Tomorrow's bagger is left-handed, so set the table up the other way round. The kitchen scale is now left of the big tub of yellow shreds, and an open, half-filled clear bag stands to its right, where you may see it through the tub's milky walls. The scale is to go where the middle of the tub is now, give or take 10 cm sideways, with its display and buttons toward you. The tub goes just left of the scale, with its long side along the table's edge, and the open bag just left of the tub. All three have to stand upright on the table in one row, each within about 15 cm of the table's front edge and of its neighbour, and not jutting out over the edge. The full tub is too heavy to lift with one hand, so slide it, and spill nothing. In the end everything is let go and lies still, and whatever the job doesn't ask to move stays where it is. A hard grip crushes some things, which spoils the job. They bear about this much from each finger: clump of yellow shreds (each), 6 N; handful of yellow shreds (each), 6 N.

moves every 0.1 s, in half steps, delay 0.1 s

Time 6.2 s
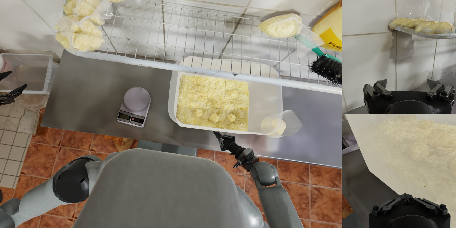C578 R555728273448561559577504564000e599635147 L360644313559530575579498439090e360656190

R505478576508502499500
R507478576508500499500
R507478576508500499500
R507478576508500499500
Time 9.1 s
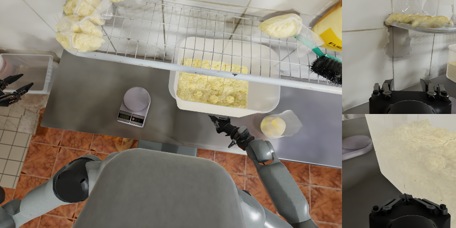C578 R546722291445563555571500571000e614641166 L364650313561531573577499436055e361656189

R386494449491462493500 L546568500495510505460
R383494456495458495500 L547564502494512503464
R386496462495458495500 L545562502496512503479
R386498464495458495500 L547560504497510505494e497484496
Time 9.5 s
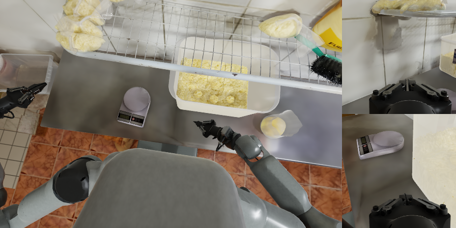C578 R522721281436569535549501587000e621636182 L374664313566535567571500430000e361653186

R399494470500462502500 L549560503497510505500e495480497
R411494472503468510500 L550564499497512505500
R437494483505482522500 L547564502496512503500
R452494489504490532500 L547562502496510503500
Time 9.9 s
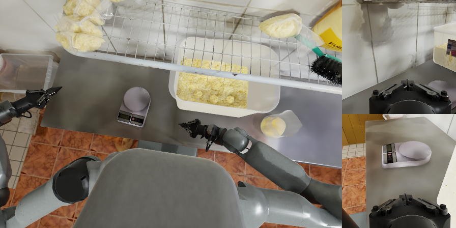C578 R504716278424561525530499595000e627631204 L383677314569538561566501425000e360651186

R465498493505496534500 L547560504497510505500
R469500492505496534500 L549560501497512505500
R466500491505496534500 L549558503498512502500
R467504493504496532500 L547558504498510502500
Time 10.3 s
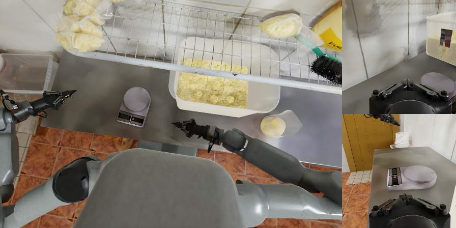C578 R497711279411536527529499596000e627631216 L392689314572541556561501420000e359650189

R464504489504494532500 L547560502496510503500e485488522
R462502487507492533500 L549560501497512505500e484488527
R468506488506492525500 L540550498496510503500
R474512487502494518500e486544542 L530536500498508502500
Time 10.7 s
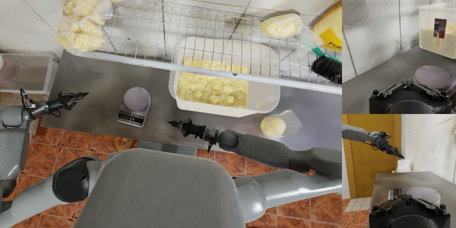C578 R490708280404512526526499596000e625635231 L400700315575544550555501416000e357649193

R479506491502496516500e489546522 L523530503
R481504495502496518500 L523530503498506502500
R481508497502496514500 L522526501
R484512498500498512500 L516520502
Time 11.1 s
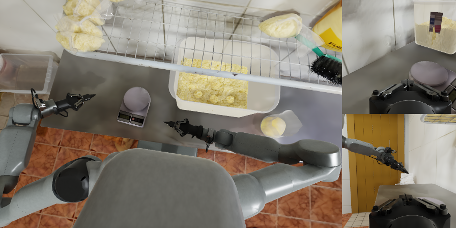C578 R487707280403499524524499597000e623644235 L404706315576545547552501415000e355649196

R486508498500498512500 L516520500500504500500
R492512501500500512500 L518520501
R492512501502500512500 L515520504500504502500
R490512501500500512500 L514522500498504502500
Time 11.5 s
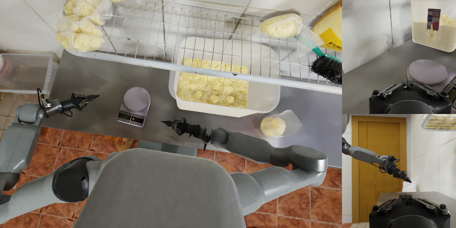C578 R484706281403490523523498597000e622655230 L408710315577546545550501413000e354648199

R484516504496504503500 L516524502498504502500
R483518508493506495500 L521528503498504502500
R481512507495506493500 L523530503498506502500
R481512509495506493500e496516484 L522530501498506502500
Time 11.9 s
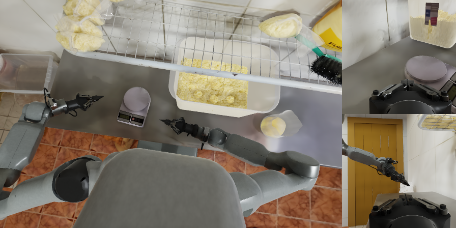C578 R482709284404492527527499596000e620662225 L412715316578547542547501412000e352647204

R474526520490512483500e496516482 L531542502498508502500
R470540532486518476500 L539554503498510502500
R469540535486518474500 L543562502497510505500
R467542537486518472500 L542564500497510505500
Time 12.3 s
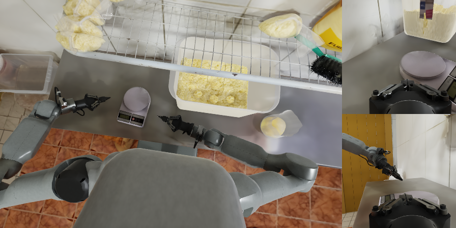C578 R478718291408511539539502592000e619664225 L419725316579549537542501409000e350645212

R465540539486518472500 L526538498498508502500
R463538540486516474500 L508514497
R466532533489514479500 L498502502
R469522527492510483500
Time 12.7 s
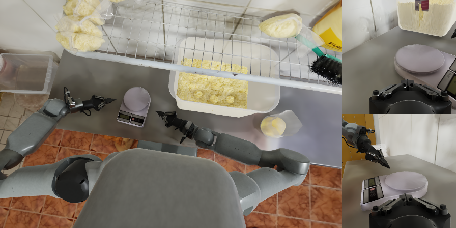C578 R474728301419533549552501586000e616669229 L422730316580550534539501408000e349643219

R474518518492508487500
R476514515495506491500
R482508504497502494500
R490502497
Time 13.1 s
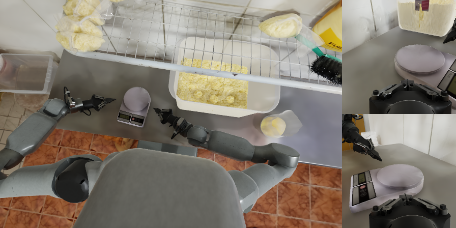C578 R471731305424541551556500583000e612674234 L422730316580550534539501408000e349643219

R495502497
R495502495
R495502495
R497502494
R497502496
R497502496
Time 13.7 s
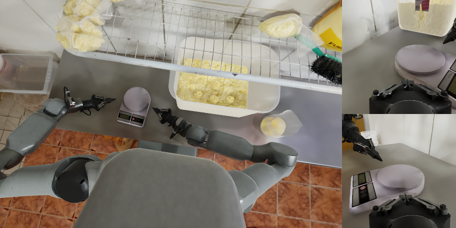C578 R470731304424541551556500583000e612674235 L422730316579550534539501408000e349643220

hold
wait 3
R488518502 L515516494
R477534505 L529532490
R471544506 L538540483
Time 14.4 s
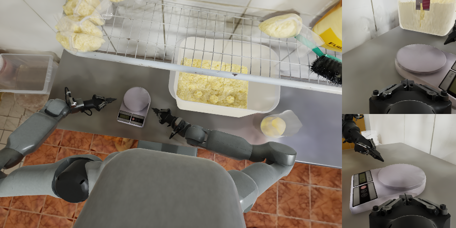C578 R469733305424541551556500583000e611676235 L423732316579550535539501408000e348642221

R468544504 L538540485
R474524504 L530524486
R478504503 L522506487
R482484504 L519490493
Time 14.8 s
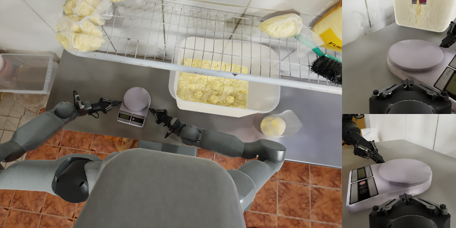C578 R463739306424541551556500583000e606681239 L430738314579551534539501408000e348640228

R482472504 L519484493
R484448502 L521460491
R484424502503498506500 L518440487
R486436502503498506500 L520452487
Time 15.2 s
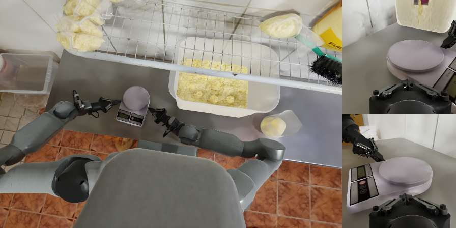C578 R463734306426544551556500583000e605681240 L429732315578552536541501409000e348642223

R488464502503498506500 L522476487
R488480498 L522490483499506496500
R488482498 L522492483499504496500
R488482498 L522492483497504496500
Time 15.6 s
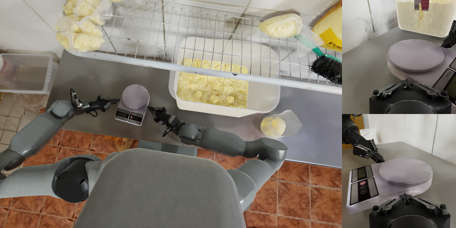C578 R463732306426543551557500583000e606680240 L429730315578551537542502409000e349643219

R488482498 L522492483497506496500
R488482498 L522492483499506496500
R488482498 L522492483499506496500
R486482498 L520492483499506496500
R486482498 L520492483499506496500
R494474487503494504500 L526484472499506496500
R505466475503488504500 L533478461499506496500
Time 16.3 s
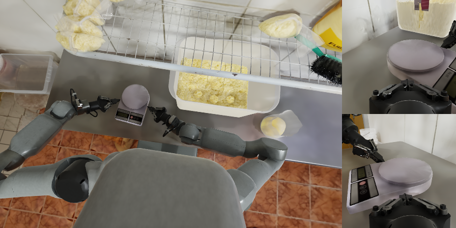C578 R463731306425543550556500583000e608678239 L430730315577552536541502409000e349643217

R518470459503482504500 L549480443499506496500
R530480451503480504500 L559486429499506496500
R539488446501480504500 L568488422497504496500
R543486446501480504500 L570486424497506494500
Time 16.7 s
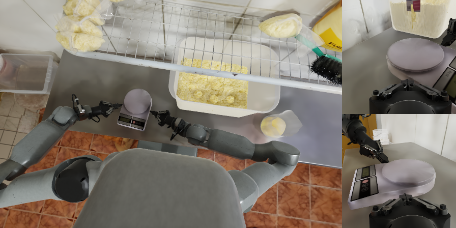C578 R469729296419542540544501590000e614670234 L435729305577553537542502409000e351645208

R538486454502482502500 L567484432499506494500
R538486454502482502500 L567486434499506494500
R542484452503482504500 L571490429499506496500
R540486456503484504500 L567488434499506494500
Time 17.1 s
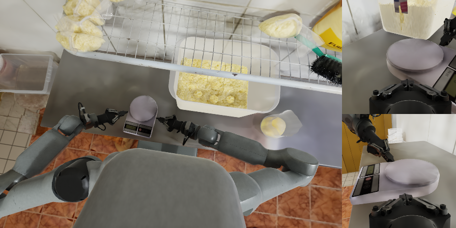C578 R478729286414542529532501595000e621660226 L445729295577552537541503409000e353645201

R543488460502488500500 L572486435499508494500
R546488457500490500500 L576486435499512494500
R543486460500492500500 L572486439497514494500
R545488461500498500500 L575486441497514494500
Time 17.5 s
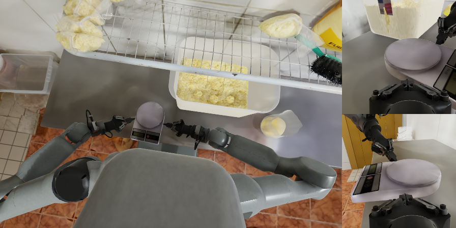C578 R489730278413544523526501597000e625650218 L454729285579552533538502407000e353644199

R549486461502502500500 L579486444499516494500
R547490459 L578482449499516494500
R547488459498504500500 L578482455501516494500
R553488462498506498500 L585482456501516494500
